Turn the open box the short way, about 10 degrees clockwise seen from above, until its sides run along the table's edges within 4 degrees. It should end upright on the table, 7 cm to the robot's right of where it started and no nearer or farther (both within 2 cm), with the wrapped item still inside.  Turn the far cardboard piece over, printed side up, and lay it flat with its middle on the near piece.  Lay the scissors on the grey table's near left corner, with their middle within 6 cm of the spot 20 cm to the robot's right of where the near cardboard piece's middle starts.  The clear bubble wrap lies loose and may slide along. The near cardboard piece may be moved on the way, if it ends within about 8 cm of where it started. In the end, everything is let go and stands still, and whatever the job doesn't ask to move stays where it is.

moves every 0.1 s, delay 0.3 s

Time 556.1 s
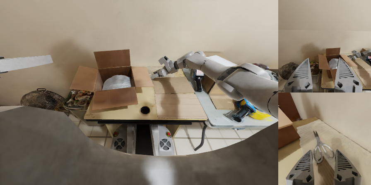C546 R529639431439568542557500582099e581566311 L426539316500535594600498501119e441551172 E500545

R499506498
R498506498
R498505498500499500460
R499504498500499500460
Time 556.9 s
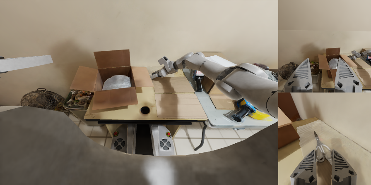C546 R529639431439567542557500582070e580566311 L426539316500535594600498501119e441552172 E500545

R501505497
R501505497
R501505497
R501505497
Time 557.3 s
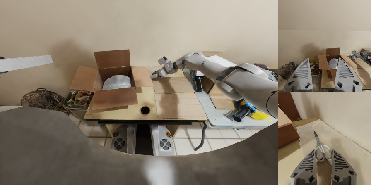C546 R528639431439567542557499582070e580567311 L426539316500535594600498501119e441552172 E500545

R501505497
R501505497
R501505497
R501505497
R501505497
R501505497
R501505497
R501505497
R501505497
R502499497
R504493496
R505488497
R503490499
R502490498
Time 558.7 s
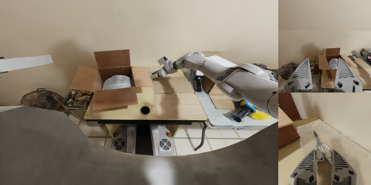C546 R529639430440568542557499582070e581567311 L426539316500535594600498501119e441552172 E500545

R503487497
R505485497
R506486497
R504490498
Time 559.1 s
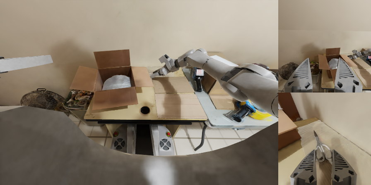C546 R531633430440568542557499582070e585566310 L426539316500535594600498501119e441552172 E500545

R503490498
R504487497
R505485497
R506486497
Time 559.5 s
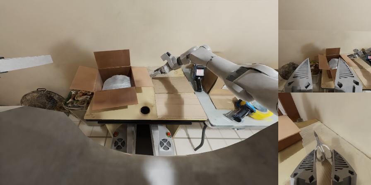C546 R533630429441569542557499582070e589566309 L426539316500535594600498501119e441552172 E500545

R504489497
R501494499
R499498499
R498498499
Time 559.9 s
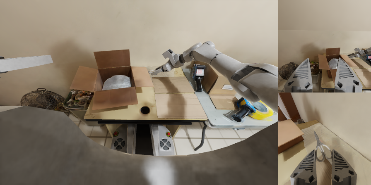C546 R535625428441569542557499582070e591565308 L426539316500535594600498501119e441552172 E500545

R498498499
R498498499
R499499500
R499499499
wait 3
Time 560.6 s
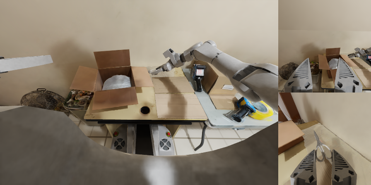C546 R535625428440568542557499582070e592565308 L426539316500535594600498501119e441552172 E500545

hold
R499501500e499500501
R494502497499500502490e498504498
R487503493499501505490e498510494
R481506488499502508490e499516488
R478508483498502509490e499522483
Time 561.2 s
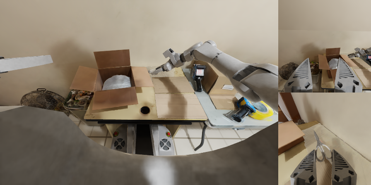C546 R535624428439568542557500582070e592566307 L426539316500535594600498501119e441552172 E500545

R479509480498503511490e498525479
R479509478498505512490e498529473
R485511475497506513490e499531468
R492510473496508513490e500531463
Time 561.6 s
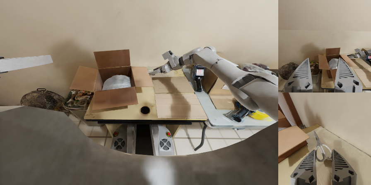C546 R527624423432557545560510579070e592575300 L426539316500535594600498501119e441552172 E500545

R503510473496510513490e501531457
R514510470496511512490e501531452
R527513468496513511490e502529446
R538515465496515509490e503526441
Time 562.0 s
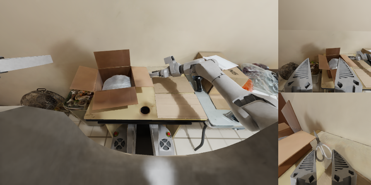C546 R527624415429545553567524570070e592586285 L426539316500535594600498501119e441552172 E500545

R549517461495516507490e504521437
R557518455494516505490e505515434
R565519450494517502490e506510432
R570519445494517498490e506504430
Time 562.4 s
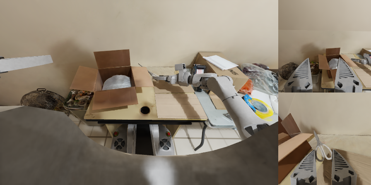C546 R544625406436539566577534555070e593593266 L426539316500535594600498501119e441552172 E500545

R571518440494516496490e507497430
R570514436494514494490e507491431
R568511434493513492490e507485434
R563507433493512490490e507480437
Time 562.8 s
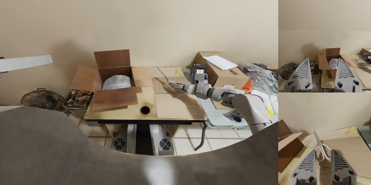C546 R575628387455543578588536531070e596595240 L426539316500535594600498501119e441552172 E500545

R556503434493510489490e507476441
R549500436492508488490e507473447
R542497441492506488490e506471453
R533495447493504488490e505471459
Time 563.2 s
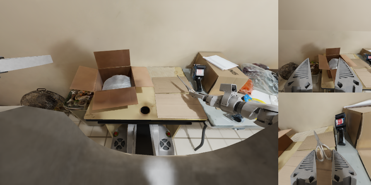C546 R603628362476554581596525512070e599588216 L426539316500535594600498501119e441552172 E500545

R527494454493503489490e504472465
R520494461494503491490e504475472
R515495469495502492490e502479478
R510497477496501494490e502484484
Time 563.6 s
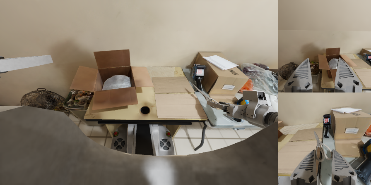C546 R619624341492564577600508503070e602578200 L426539316500535594600498501119e441552172 E500545

R505499487497500497490e501491491
R502501494e500496496
hold
hold
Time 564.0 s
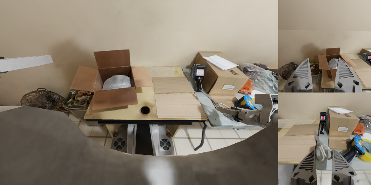C546 R624622332499568573600500501070e603571193 L426539316500535594600498501119e441552172 E500545

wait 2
R500506500500505500490
R500512500500510500490
R498510501501509500490
R500508502501509500490
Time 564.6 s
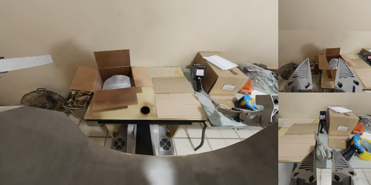C546 R625623331502569572600499499070e601572193 L426539316500535594600498501119e441552172 E500545

R501511501501510500490
R499509502501508501490
R501507502501508500490
R501508502501509500490
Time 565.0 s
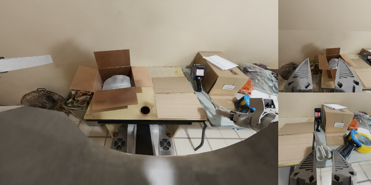C546 R624629331512569572599500484070e593578194 L426539316500535594600498501119e441552172 E500545

R501509502501509500490
R502505502500506500490e492504502
R502504502500505500490e497502501
R501505502501504499490
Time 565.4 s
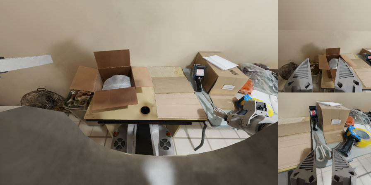C546 R624633331519569570597500474070e587582195 L426539316500535594600498501119e441552172 E500545

R499506502501504500490
R502506500500505500490
R502506501500504500490
R502503501
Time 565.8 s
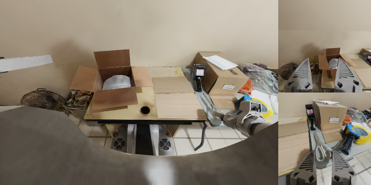C546 R624635331523569569595500468070e585583196 L426539316500535594600498501119e441552172 E500545

R502503501
R502503501501502499490
R501504501
R502504500
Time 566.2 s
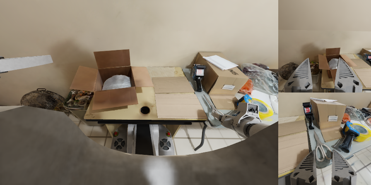C546 R624637331525569568594500465070e582584196 L426539316500535594600498501119e441552172 E500545

R502504499
R502504499
R501504500
R500503500
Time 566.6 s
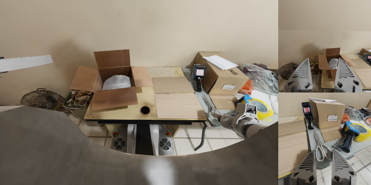C546 R624638332526568568593500464070e581584196 L426539316500535594600498501119e441552172 E500545

R500502500
R501503500
R501503500
R501503500
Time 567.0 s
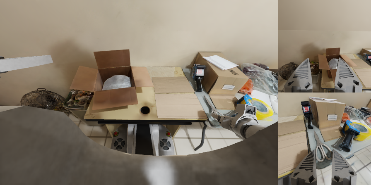C546 R624639332526568568593500464070e581584196 L426539316500535594600498501119e441552172 E500545

R500503500
R500503500
R500503501
R501503501
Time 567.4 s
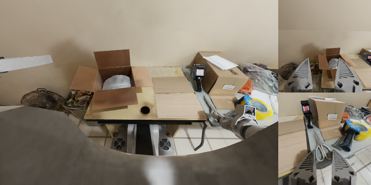C546 R624640331526568568593500464070e581584195 L426539316500535594600498501119e441552172 E500545

hold
hold
hold
hold
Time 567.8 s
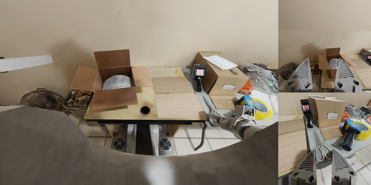C546 R624641331526568568593500464070e581584195 L426539316500535594600498501119e441551172 E500545

hold
hold
R500500500500501500514
R500500500500501500514
R500499500500500500513
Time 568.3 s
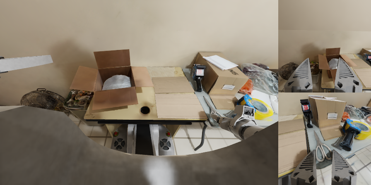C546 R624642332527568568593499464070e581584195 L426539316500535594600498501119e441551172 E500545

hold
hold
hold
hold
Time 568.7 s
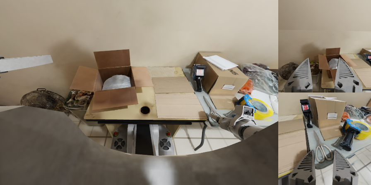C546 R624641332527568568593500464082e581584196 L426539316500535594600498501119e441551172 E500545

R500494500
R500488500
R500487500
R499488500500500500460
R499488500500500501460
R499488501500500501460
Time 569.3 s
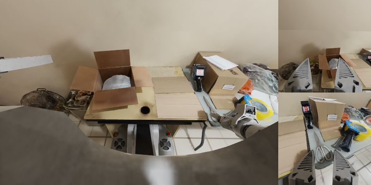C546 R625638331527568568593499464082e581585196 L426539316500535594600498501119e441551172 E500545

R500488501500501500463
R499487501501500500472
R499487501e509497499
R499493500e509497498
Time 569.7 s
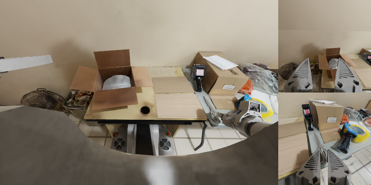C546 R625633331527569567593499464003e582586198 L426539316500535594600498501119e441551172 E500545

R501498499
hold
hold
hold
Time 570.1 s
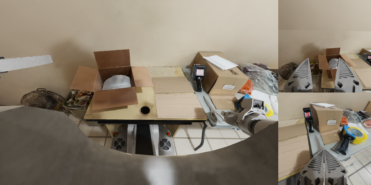C546 R625630332526568568593500464000e584586199 L426539316500535594600498501119e441551172 E500545

hold
R501500502500500499500e502500501
R503499505499497495500e510498501
R507498511498493489500e521493500
R508498517498489484500e532487499
R504497522498485481500e539481499
R496497526498481478500e544476502
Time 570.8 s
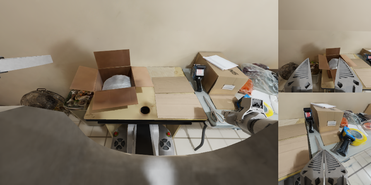C546 R626629334529567569594492468000e589584199 L426539316500535594600498501119e441551172 E500545

R486497529498477476500e547473506
R474499529498473476500e547470511
R462503527498471476500e545468515
R452509521498470477500e542469520
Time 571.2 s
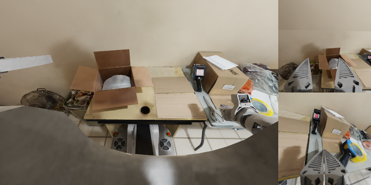C546 R626627344530559575592463492000e604576200 L426539316500535594600498501119e441551172 E500545

R446512515497470480500e537470522
R445516507497471483500e530473523
R450516500498475486500e524477520
R460516495498481490500e517482516
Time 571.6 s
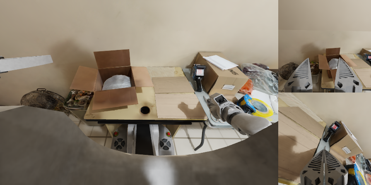C546 R608629354515554583571436528000e620564206 L426539316500535594600498501119e441551172 E500545

R476510495498488494500e510490511
R491505497499495497500e504496504
R499502499
hold
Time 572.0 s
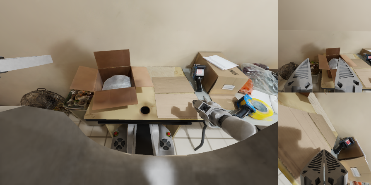C546 R591634354500554584551428547000e627557212 L426539316500535594600498501119e441551172 E500545

R502500501
R502500501
R502500501
R502500501
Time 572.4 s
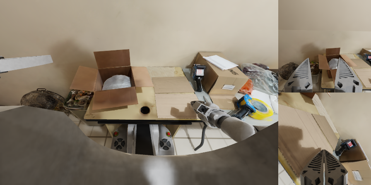C546 R591635353499555584550427548000e628556213 L426539316500535594600498501119e441551172 E500545

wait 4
R500505500
R500510500
R499508501
R499505502
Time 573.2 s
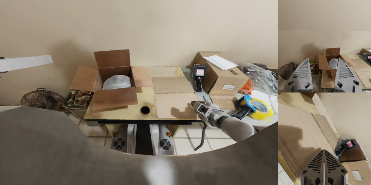C546 R591636353500555584549427548000e628557213 L426539316500535594600498501119e441551172 E500545

R499504501
R499503501
R498503500
R498504499
